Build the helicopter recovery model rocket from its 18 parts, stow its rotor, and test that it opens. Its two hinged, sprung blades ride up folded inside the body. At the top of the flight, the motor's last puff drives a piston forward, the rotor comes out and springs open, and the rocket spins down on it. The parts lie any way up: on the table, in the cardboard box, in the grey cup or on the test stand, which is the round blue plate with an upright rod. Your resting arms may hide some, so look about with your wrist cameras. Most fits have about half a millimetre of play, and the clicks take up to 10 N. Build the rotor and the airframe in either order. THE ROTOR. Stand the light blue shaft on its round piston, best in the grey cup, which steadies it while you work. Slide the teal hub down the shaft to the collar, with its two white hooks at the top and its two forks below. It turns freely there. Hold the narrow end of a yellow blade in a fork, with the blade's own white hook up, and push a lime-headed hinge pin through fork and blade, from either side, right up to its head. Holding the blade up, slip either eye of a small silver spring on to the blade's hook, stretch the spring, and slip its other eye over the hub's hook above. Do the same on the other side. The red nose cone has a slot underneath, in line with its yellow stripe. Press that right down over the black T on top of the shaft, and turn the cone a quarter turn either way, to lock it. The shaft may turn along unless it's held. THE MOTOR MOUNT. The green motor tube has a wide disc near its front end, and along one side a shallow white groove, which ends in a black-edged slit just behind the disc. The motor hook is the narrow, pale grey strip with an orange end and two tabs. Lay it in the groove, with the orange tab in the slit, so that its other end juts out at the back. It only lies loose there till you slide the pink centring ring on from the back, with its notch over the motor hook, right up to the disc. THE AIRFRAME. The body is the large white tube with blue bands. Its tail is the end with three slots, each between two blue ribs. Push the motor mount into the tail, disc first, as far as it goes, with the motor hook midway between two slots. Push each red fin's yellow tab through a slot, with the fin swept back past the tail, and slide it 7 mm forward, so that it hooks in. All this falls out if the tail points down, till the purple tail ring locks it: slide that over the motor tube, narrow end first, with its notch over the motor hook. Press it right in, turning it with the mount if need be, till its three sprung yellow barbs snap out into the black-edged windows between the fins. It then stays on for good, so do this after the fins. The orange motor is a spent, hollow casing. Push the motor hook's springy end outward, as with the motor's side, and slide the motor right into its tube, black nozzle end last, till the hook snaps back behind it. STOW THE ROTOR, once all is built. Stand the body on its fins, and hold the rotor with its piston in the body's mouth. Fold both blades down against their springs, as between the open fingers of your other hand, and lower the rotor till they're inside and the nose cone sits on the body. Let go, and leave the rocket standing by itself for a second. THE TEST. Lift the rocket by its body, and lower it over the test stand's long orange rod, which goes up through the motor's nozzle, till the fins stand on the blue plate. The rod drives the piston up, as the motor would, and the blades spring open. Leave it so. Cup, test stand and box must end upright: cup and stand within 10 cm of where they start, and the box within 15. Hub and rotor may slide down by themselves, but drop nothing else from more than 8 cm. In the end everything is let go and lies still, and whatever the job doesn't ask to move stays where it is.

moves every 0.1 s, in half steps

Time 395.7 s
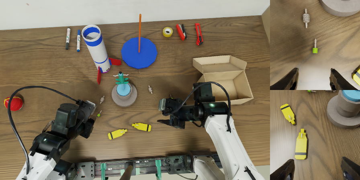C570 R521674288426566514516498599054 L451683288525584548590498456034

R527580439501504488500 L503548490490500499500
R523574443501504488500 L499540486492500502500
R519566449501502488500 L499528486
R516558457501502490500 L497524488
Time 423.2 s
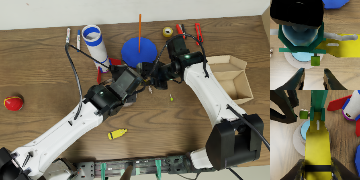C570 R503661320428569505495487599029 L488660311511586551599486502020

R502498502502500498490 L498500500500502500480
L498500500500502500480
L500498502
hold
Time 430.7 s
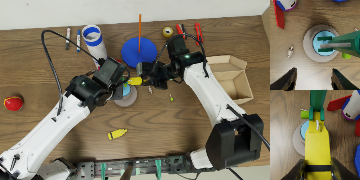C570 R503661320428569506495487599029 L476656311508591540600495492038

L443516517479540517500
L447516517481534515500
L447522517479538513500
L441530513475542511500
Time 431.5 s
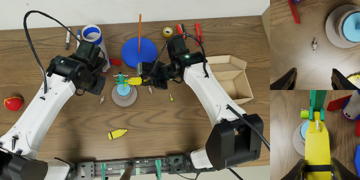C570 R503661320428569506495487599029 L459661315506598520594502465038

L484596491470510508500
L487602483470508508500
L489600481472504509500
L491602480472502509500
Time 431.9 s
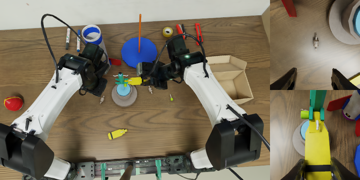C570 R503661320428569506495487599029 L458671315502600509592501462038

L491594480474500507500
L491572482480500505500
L493564484484500503500
L493562484486500503500
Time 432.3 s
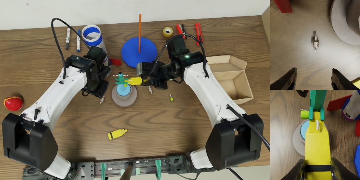C570 R503661320428569506495487599029 L458678315501600504592501461038

L491564482486500503500
L491562480484500503500
L491558482486500503500
L493554482486498503500
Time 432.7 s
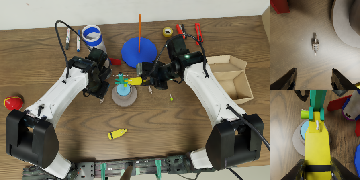C570 R503661320428569506495487599029 L458681315500600503592501461038

L495544486490498501500
L496536494494498502500
L496534492494498502500
L495534488492498502500
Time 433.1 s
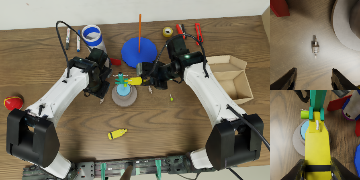C570 R503661320428569506495487599029 L458682316501600504592501461038

L495534486492498502500
L495534484490498501500
L493534484490498503500
L493534484490498503500
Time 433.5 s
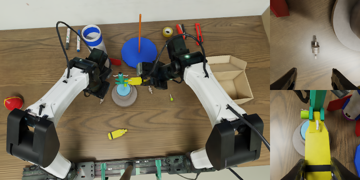C570 R503661320428569506495487599029 L458683315501600504592501461038

L495530486492498502500
L497522490494498502500
L498510496
hold
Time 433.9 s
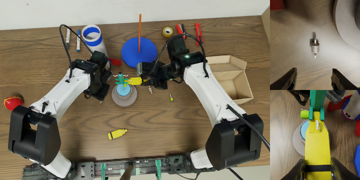C570 R503661320428569506495487599029 L458686314500600501592501461038

hold
hold
hold
L498508502
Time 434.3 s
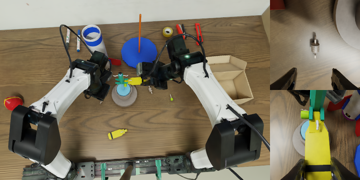C570 R503661320428569506495487599029 L458686314500600501592501461038

L498516502500498498500
L498540500498496498500
L498554496496496498500
L498550494494496500500
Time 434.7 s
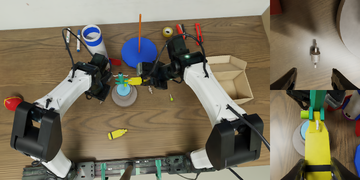C570 R503661320428569506495487599029 L458692315501600501593500463038

L496542492494498500500
L498534496
L498532496
L498528494
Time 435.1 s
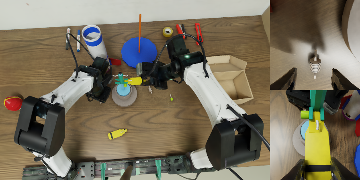C570 R503661320428569506495487599029 L458698315501600500593499463038

L498522496
L498520496
L498518496
L498518496
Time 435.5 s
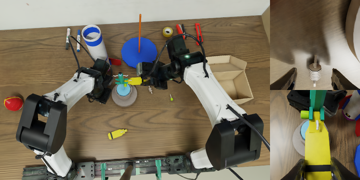C570 R503661320428569506495487599029 L458702314501600500593499463038

L498516496
L500514496
L498508496
L498504496
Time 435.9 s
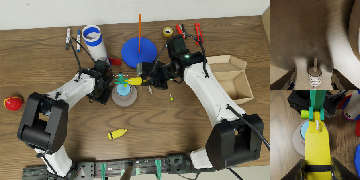C570 R503661320428569506495487599029 L458703314501600500593499464038

hold
hold
L500502498500502500462
L500502500500502500462
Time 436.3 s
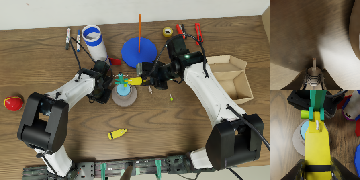C570 R503661320428569506495487599029 L458703314501600500593499464014

L500500500500502500486
L500500500500502500487
L500500500500502500487
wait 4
L503466512506500498490
L505432526514500497490
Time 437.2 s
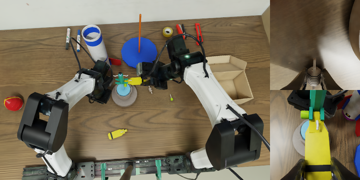C570 R503661320428569506495487599029 L457703314501600499593499463014

L494426534528496495490
L484422543546494494490
L478424541554492493490
L473436525548490494490
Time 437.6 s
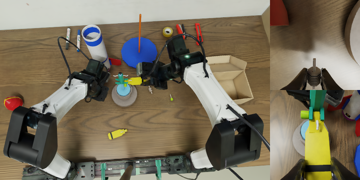C570 R503661320428569506495487599029 L456695319506598520594501466014

L471440523548488494490
L471438523548488494490
L469432518548486494490
L469430516548486494490
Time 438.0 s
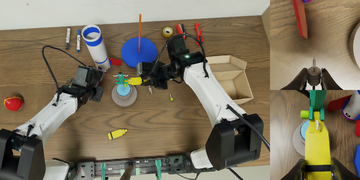C570 R503661320428569506495487599029 L453688322510589545595504470014

L467430512548484493490
L468430508548484493490
L466430502548482493490
L464430498548482493490
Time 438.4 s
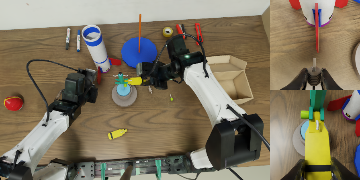C570 R503661320428569506495487599029 L449679323512572568597507477014

L462428494549482491490
L460430490547482490490
L463430484547482490490
L463432480547484490490
